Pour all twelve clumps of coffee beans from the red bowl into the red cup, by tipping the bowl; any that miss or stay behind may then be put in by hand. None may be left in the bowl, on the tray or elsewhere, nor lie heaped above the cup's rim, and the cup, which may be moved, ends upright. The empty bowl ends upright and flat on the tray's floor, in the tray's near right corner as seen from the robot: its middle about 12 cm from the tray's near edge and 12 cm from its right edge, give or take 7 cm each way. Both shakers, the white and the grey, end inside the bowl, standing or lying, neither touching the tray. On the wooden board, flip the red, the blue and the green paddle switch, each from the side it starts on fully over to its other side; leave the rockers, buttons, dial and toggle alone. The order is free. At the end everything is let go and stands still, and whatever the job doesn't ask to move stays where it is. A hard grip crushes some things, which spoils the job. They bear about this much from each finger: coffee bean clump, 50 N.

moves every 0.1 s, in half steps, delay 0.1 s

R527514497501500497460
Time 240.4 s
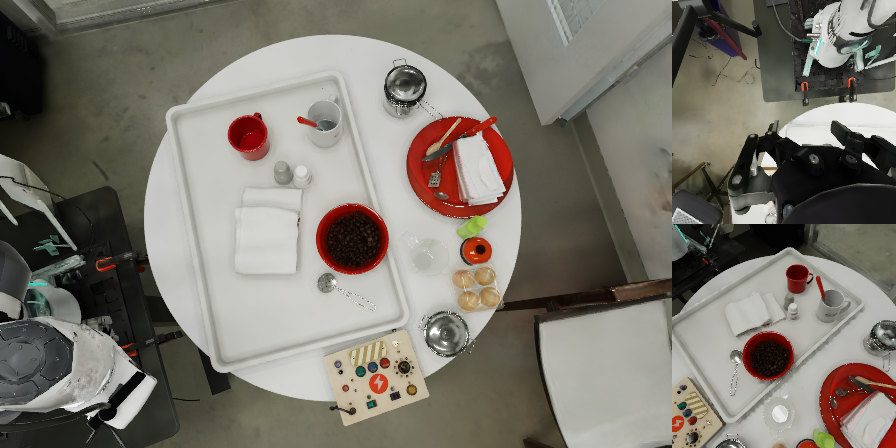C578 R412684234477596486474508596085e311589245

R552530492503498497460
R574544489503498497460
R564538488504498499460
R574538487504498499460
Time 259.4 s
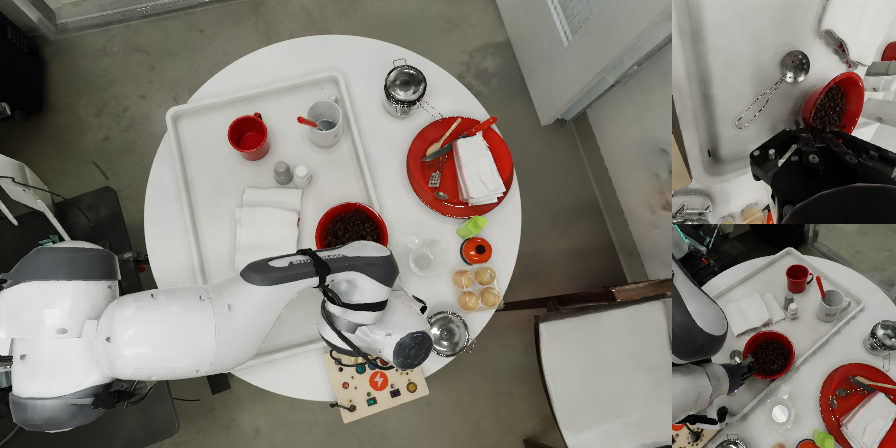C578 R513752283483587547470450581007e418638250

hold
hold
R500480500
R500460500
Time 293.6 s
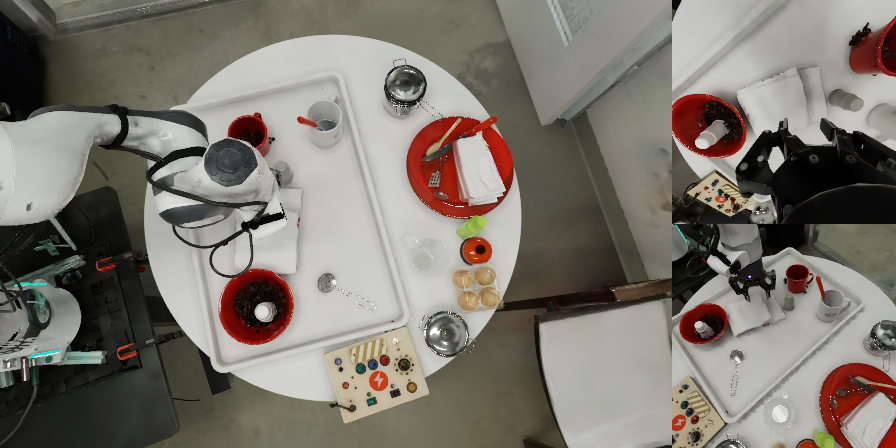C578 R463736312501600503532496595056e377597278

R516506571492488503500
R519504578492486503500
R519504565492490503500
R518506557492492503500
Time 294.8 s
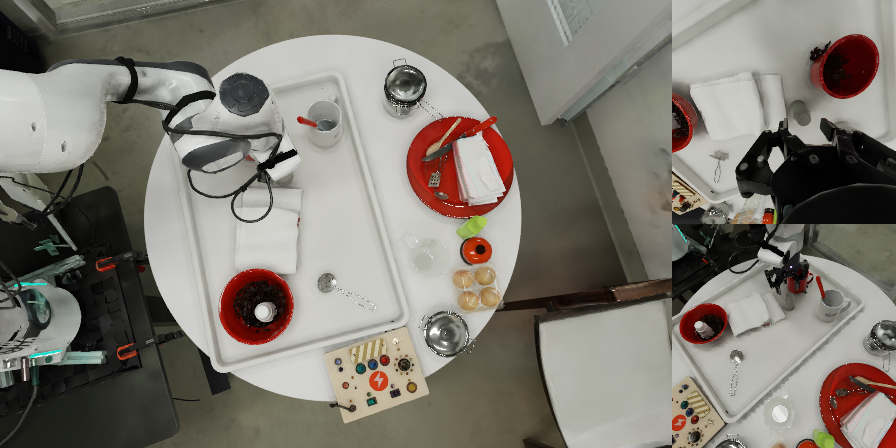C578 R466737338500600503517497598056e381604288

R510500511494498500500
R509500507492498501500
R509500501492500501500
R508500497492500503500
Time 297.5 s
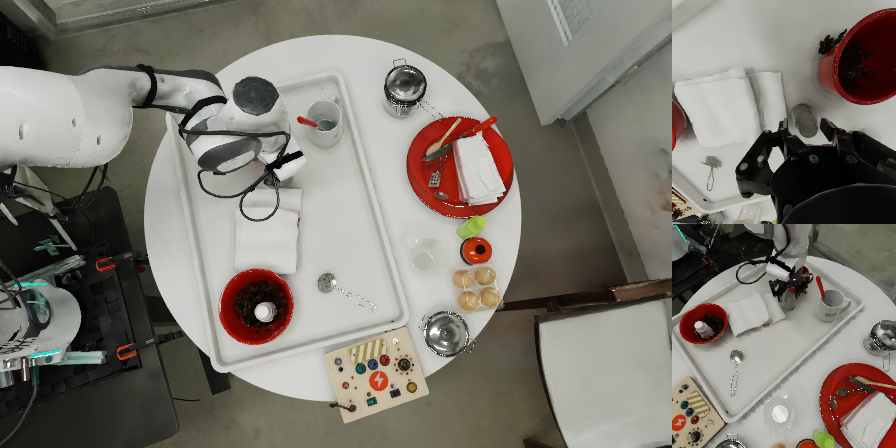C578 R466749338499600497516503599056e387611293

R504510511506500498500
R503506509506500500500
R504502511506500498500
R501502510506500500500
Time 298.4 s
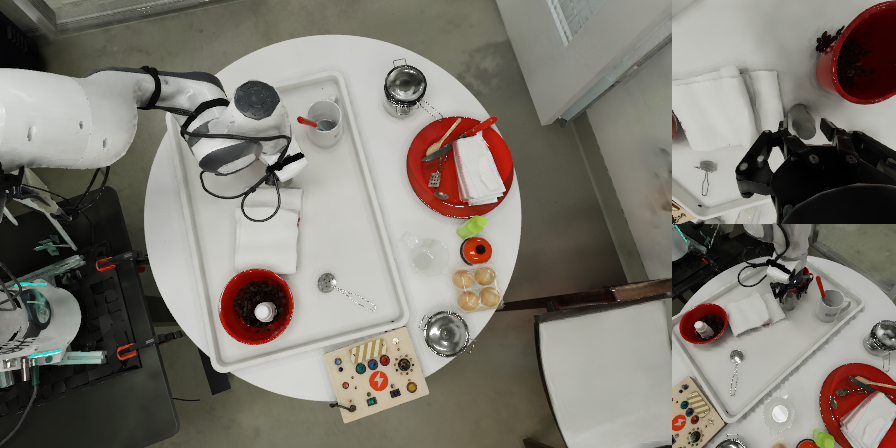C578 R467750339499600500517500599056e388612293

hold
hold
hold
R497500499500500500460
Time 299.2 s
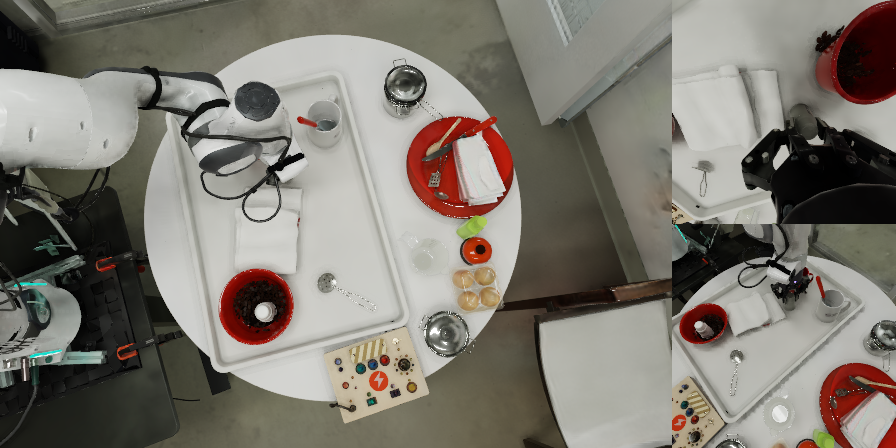C578 R467751339499600500516500599035e388612293

R497500499500500500466
R497500499500500500466
R497500499500500500466
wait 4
R497476499
R497450499
R492414477500504500490
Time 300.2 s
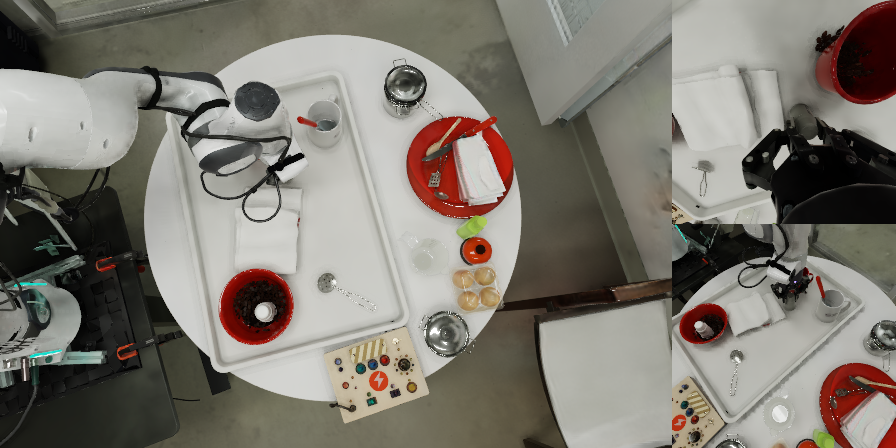C578 R467750339500600501516499599034e387611293

R483382453498510501490
R473388423496514501490
R464406403496518501490
R456430393494520502490
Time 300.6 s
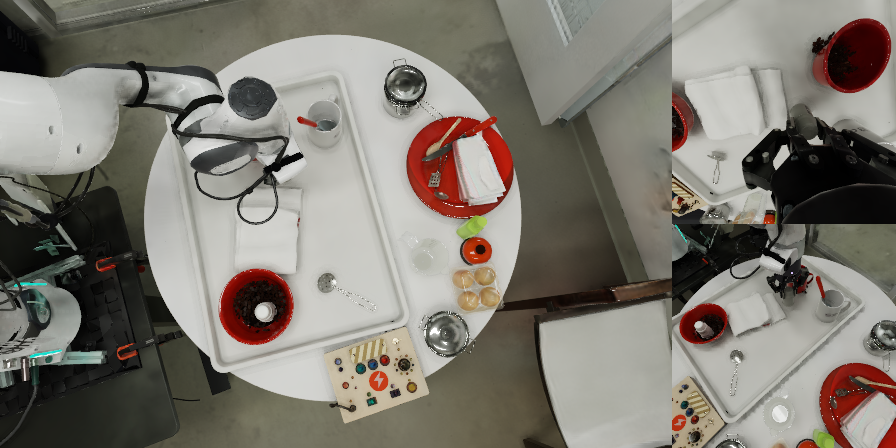C578 R468739335501600502519497598034e383605288

R457456415494516502490
R459468415494518502490
R463472413496520501490
R464472403496522499490
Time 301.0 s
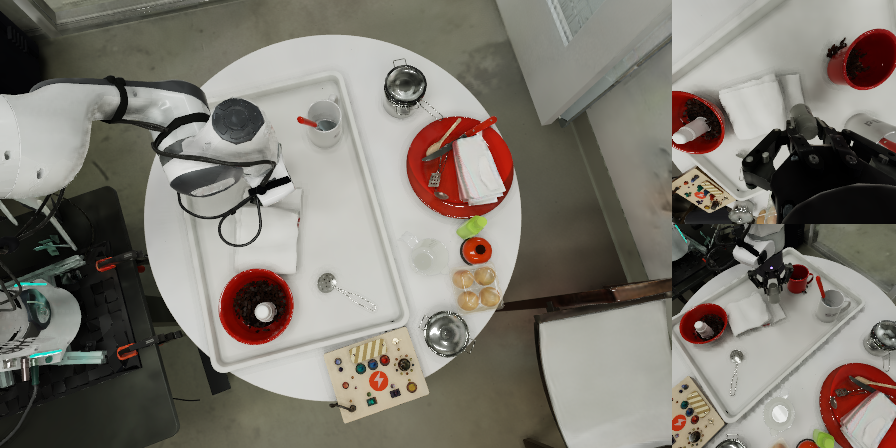C578 R463734323499600502527498596034e378598281

R472474421496516499490
R471474419497516497490
R471474417497518497490
R469474407497522497490
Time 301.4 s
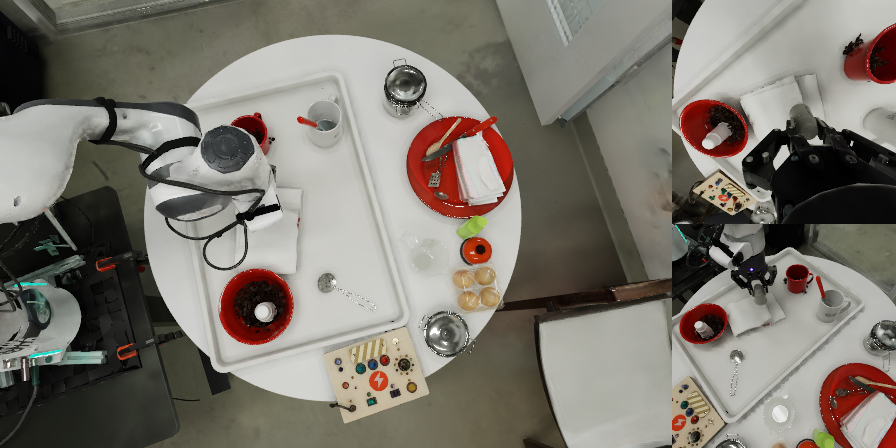C578 R460732311499600501535499594034e375595276

R473476425497518499490
R473476423497518499490
R471476419497518499490
R470476409497520497490
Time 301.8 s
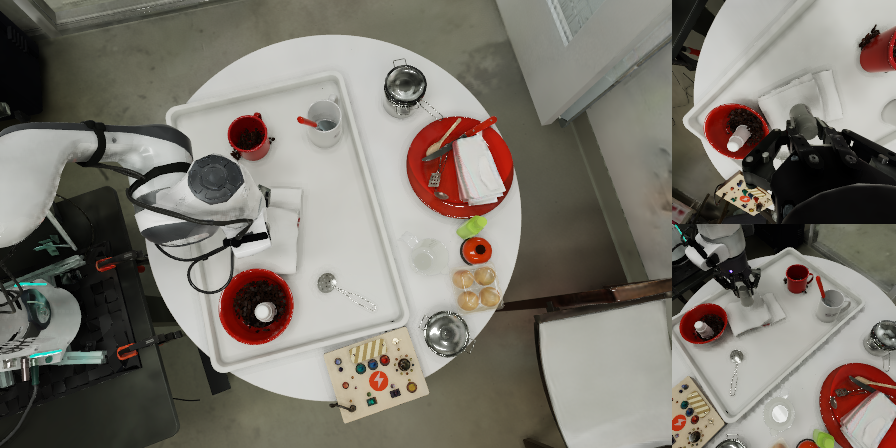C578 R457732300499600501543500591034e372592270

R477478428499516496490
R475480424499518496490
R475484422499518498490
R473488410497520499490
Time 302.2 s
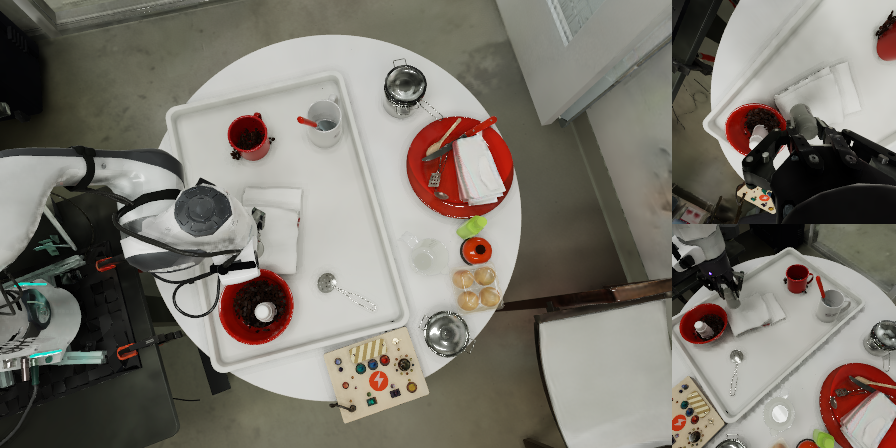C578 R454731289499600501549500587034e368589265

R479488429497516499490
R479500429499516498490
R482512430499516496490
R482526419499518496490
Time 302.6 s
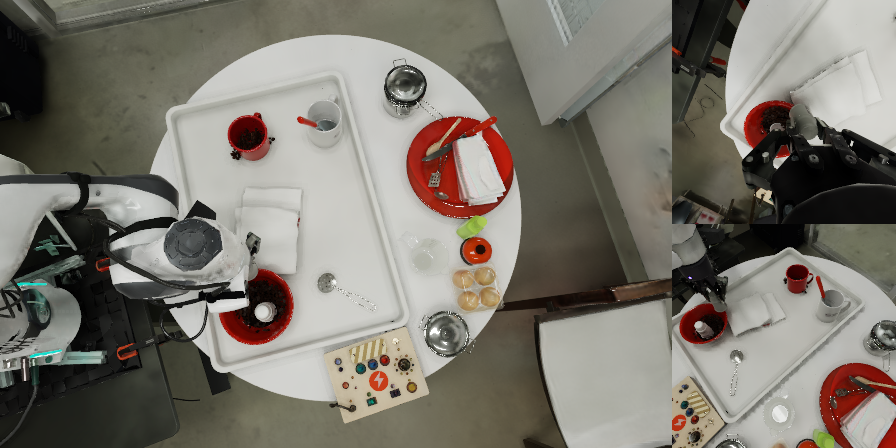C578 R451732278499600501556500583034e367588261

R486518437499514498490
R494530453500510500490
R503538471500506500490
R507548478
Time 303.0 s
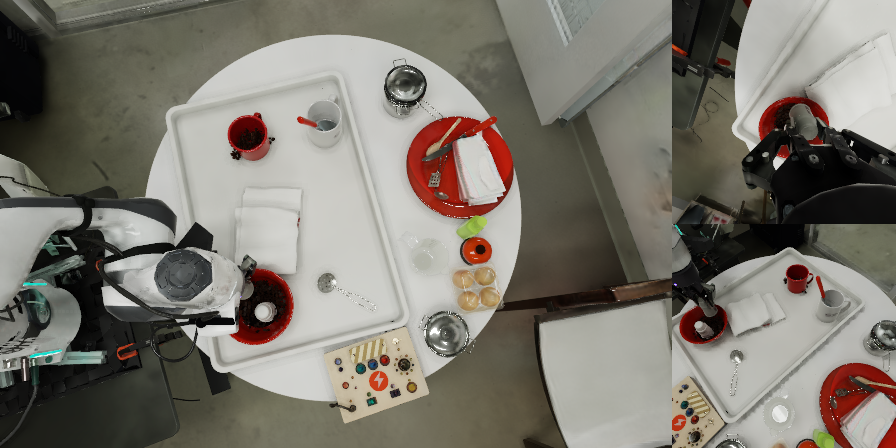C578 R448736269500600501562499579034e368588260

R510550481
R509546484497502499490
R512536487
R514528491
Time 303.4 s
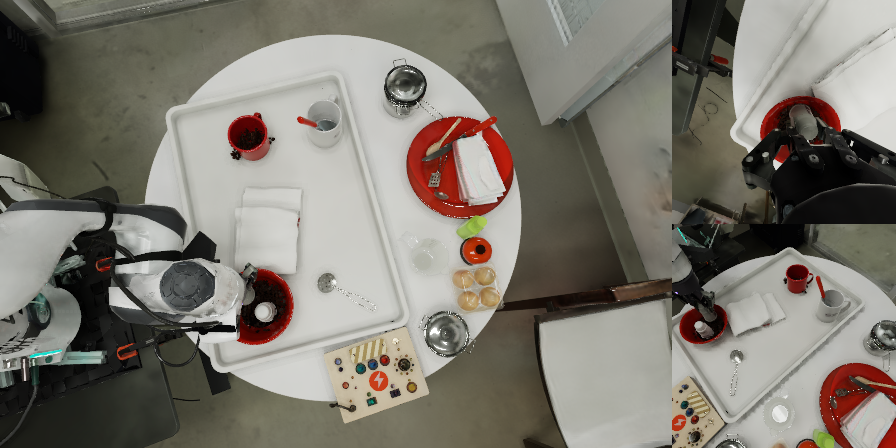C578 R448743266500600501563499578034e373591263

R514522493
R518518496
R520518497
R520518497
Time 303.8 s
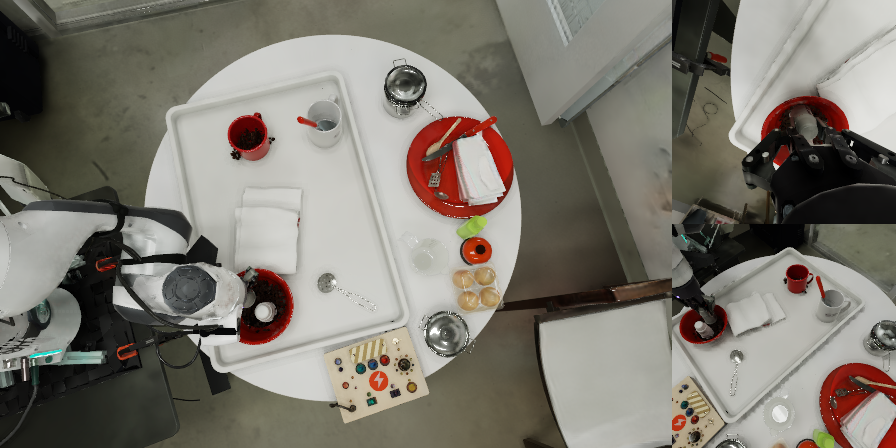C578 R447746265500600501563499578034e376592265

R521514499
R519510500
R517506500
R516504503
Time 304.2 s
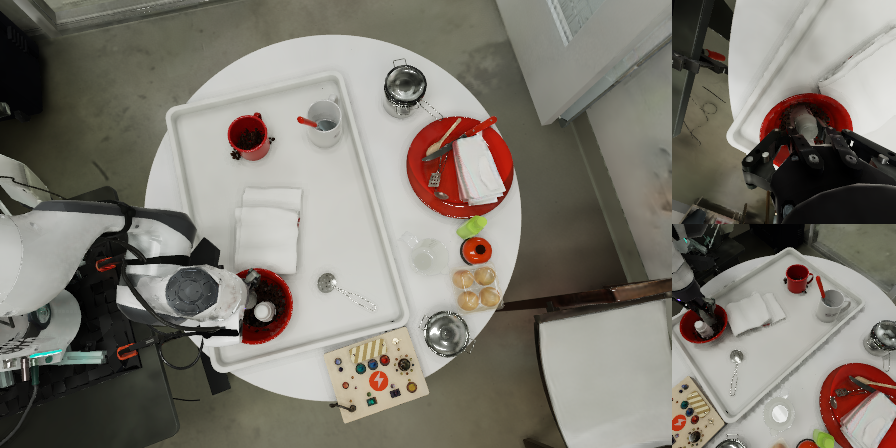C578 R448748264501600501563499578034e378593265

R514504504
R513502502
R509502501
R504502501
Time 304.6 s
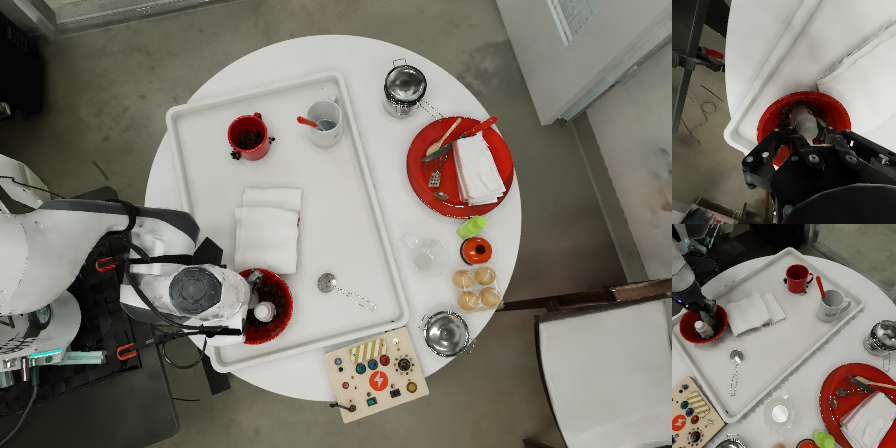C578 R450748264501600500563499578034e379594266

hold
hold
R496498501
R496498501
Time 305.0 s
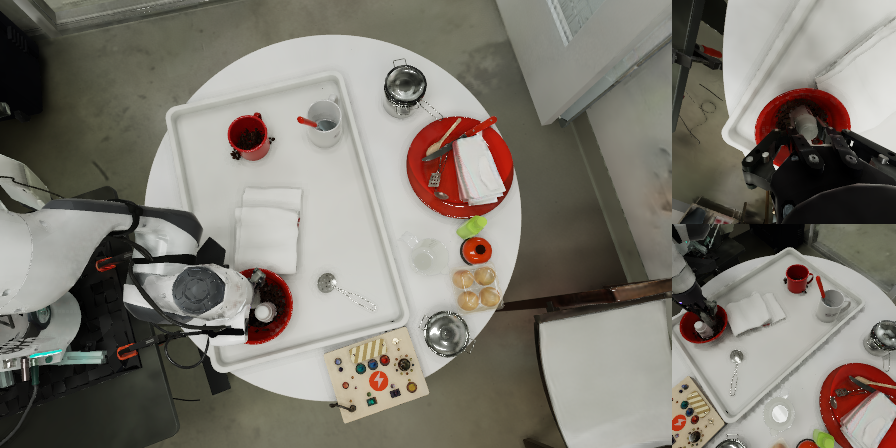C578 R451749264501600500563499578034e379594266

R496498501
R496498501
R496498499
R496498499
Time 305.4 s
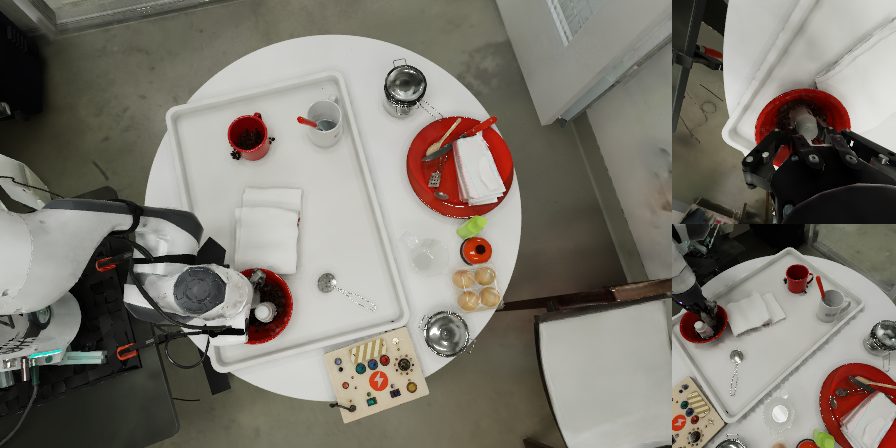C578 R451749264501600500563499578034e379594266

R496498499
R496498499501500502523
R496498499501500502523
R496498499501500502523
R502498499500500500515
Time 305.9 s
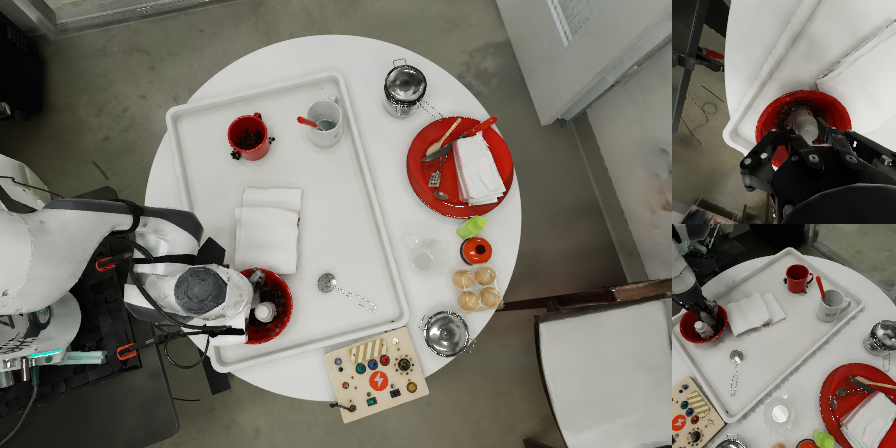C578 R450749264499600501563500578045e379594266

R504496499499500498507
R504496499
R504496499
R504496499
R504496499
R504496499
R504496499
hold
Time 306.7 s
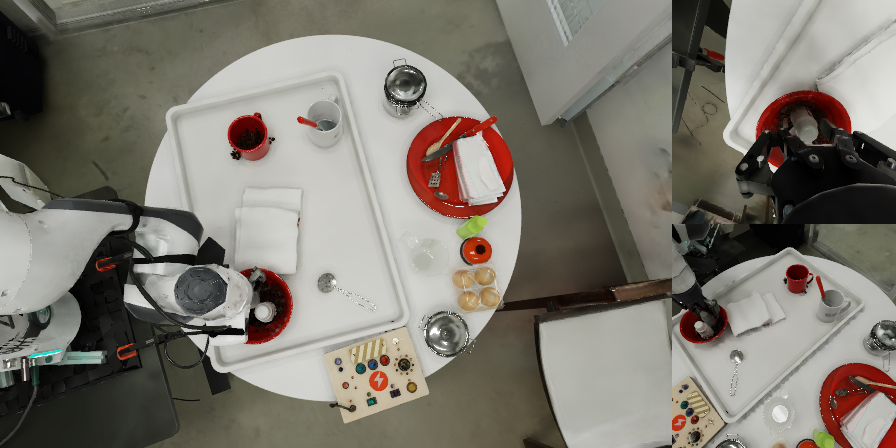C578 R450749264499600501563500578057e379594266

R502452499
R500404500
R497362503
R491336510
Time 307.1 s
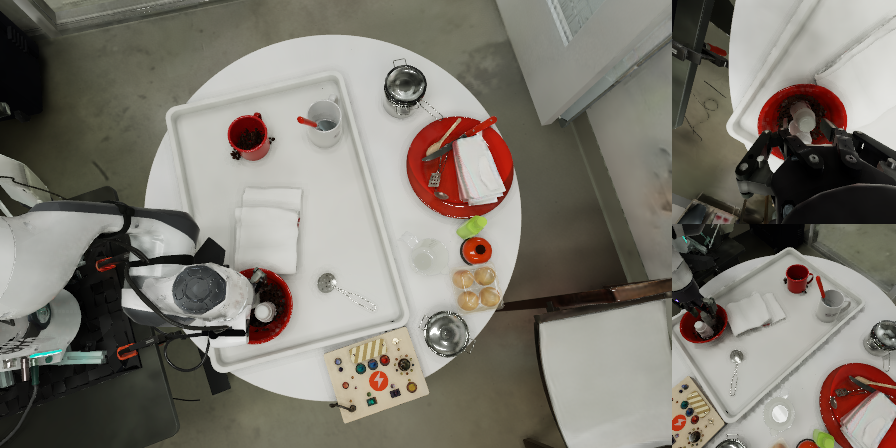C578 R452743263501600499562501579057e375592263

R484374510504504501500
R480422509504504501500
R479470507
R479500505
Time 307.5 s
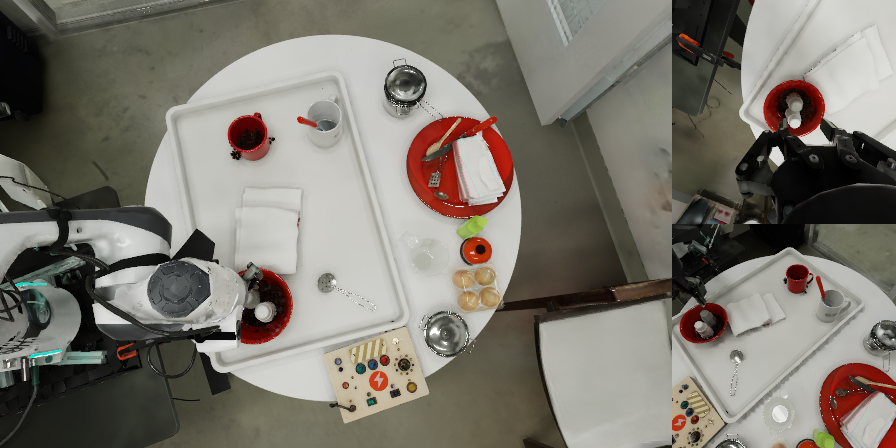C578 R453724264502600501562498578057e360586254

R480510505498504505500
R484510503498504505500
R491506503
R496504501
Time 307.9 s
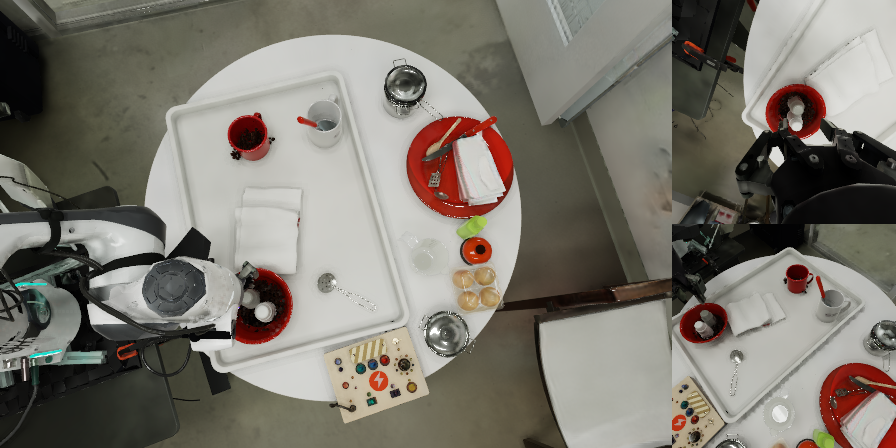C578 R450724264501600501563499578057e359585253

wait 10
R504498501
R504498501
R504498501
hold
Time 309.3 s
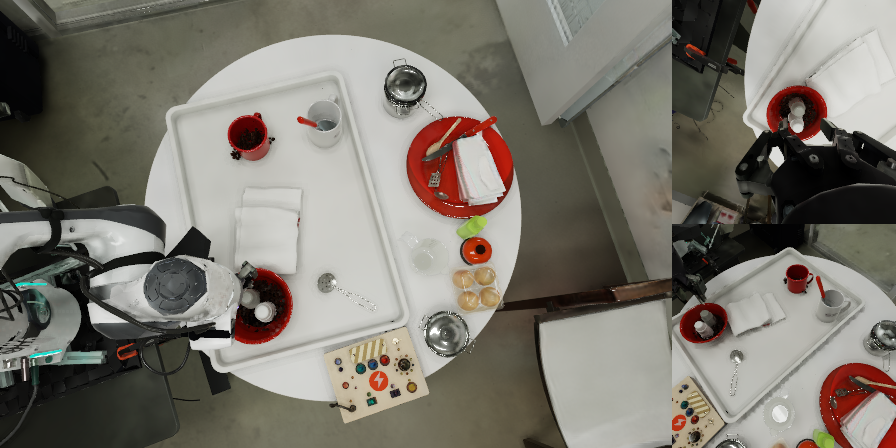C578 R450725264500600500564500577057e359586253

hold
hold
hold
hold
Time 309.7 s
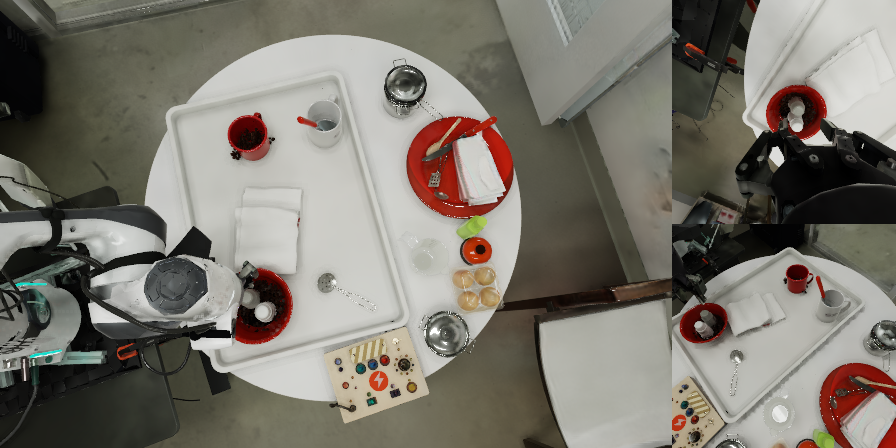C578 R450724264500600500564500577057e359586253

done
